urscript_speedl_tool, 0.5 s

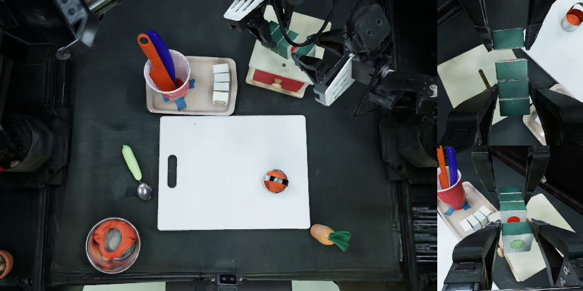R 159 505 250, -65 47 59, 67 -1 74, 37. L 115 526 286, 47 77 -44, -67 -1 -74, 36. Camera 713, 0 99 14, 100 0 0

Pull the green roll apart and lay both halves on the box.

speedl(in_tool([0.002, 0.000, 0.012, 0.00, 0.00, 0.00]), a=5) # right
rq_move(171) # right
speedl(in_tool([-0.003, 0.000, 0.003, 0.00, 0.00, -0.01]), a=5) # left
rq_move(170) # left
